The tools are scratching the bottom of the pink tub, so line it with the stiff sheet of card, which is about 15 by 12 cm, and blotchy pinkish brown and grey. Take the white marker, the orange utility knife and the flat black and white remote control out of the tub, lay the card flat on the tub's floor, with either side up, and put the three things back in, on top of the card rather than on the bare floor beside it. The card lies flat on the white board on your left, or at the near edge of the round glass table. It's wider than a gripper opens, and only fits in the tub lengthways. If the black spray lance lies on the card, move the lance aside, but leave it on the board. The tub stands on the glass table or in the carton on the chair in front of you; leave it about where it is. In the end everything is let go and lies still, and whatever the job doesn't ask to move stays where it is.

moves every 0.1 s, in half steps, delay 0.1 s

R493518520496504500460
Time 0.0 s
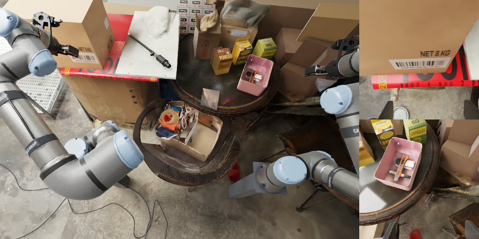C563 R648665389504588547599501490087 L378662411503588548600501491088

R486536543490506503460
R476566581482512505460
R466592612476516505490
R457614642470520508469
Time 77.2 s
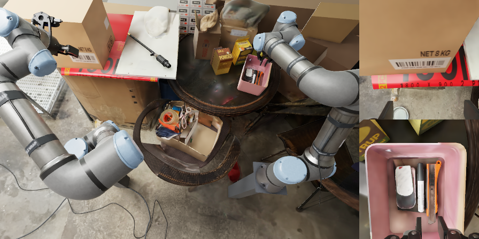C563 R631727462503600498594497466030 L378662411503588548600501491088

R484382415500500500540
R484394415500500500537
R486410425500500500522
R487424435500500500522
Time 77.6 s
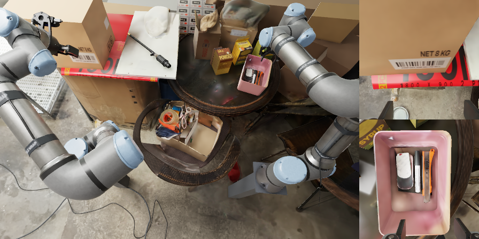C563 R630712452503600499594497466068 L378662411503588548600501491088

R492448454500500500517
R492468470500500500505
R495482484
R496490492
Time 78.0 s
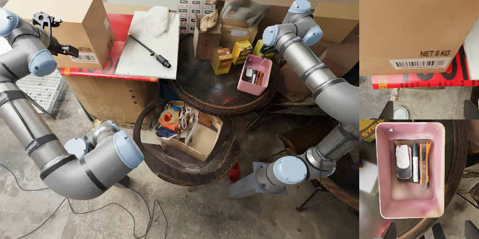C563 R629705446503600499594497466087 L378662411503588548600501491088

R498494496
R498496498
hold
hold
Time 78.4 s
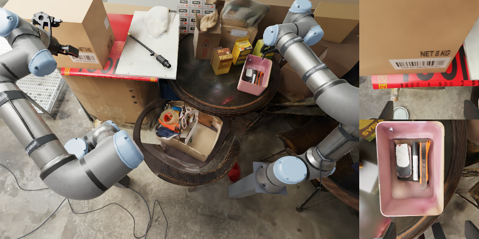C563 R628704446503600498594497466087 L378662411503588548600501491088

hold
hold
hold
hold
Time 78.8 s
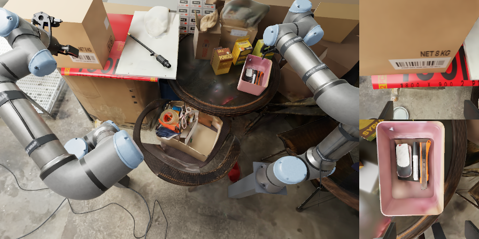C563 R628704445503600499594497466087 L378662411503588548600501491088

hold
hold
hold
hold
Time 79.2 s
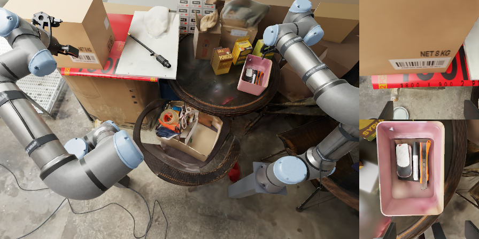C563 R628704445503600499594497466087 L378662411503588548600501491088

hold
hold
hold
hold
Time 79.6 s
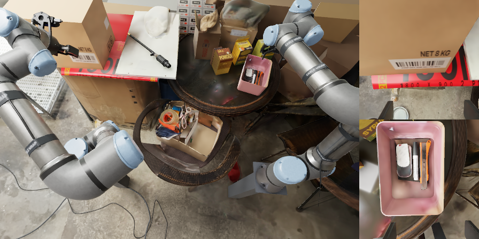C563 R628704446503600499594497466087 L378662411503588548600501491088

done
